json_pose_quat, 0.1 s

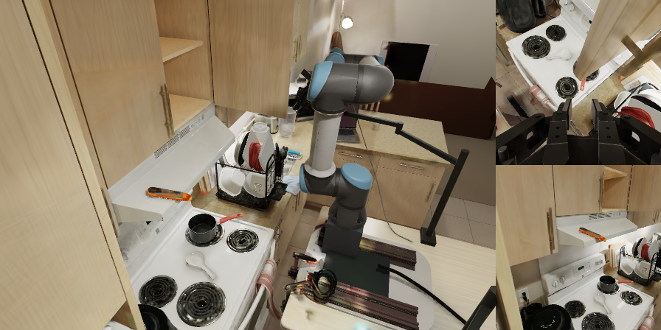R 314 -307 800, 49 29 -82, 73 -66 20, 25. Camera 6 1056 1392, 32 -77 -55, -93 -38 0
{"arm": {"position": [0.314, -0.307, 0.800], "rotation": [0.028, -0.860, -0.414, -0.297], "gripper": 0.025}}

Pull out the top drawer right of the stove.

{"arm": {"position": [0.289, -0.276, 0.695], "rotation": [-0.037, -0.838, -0.527, -0.137]}}
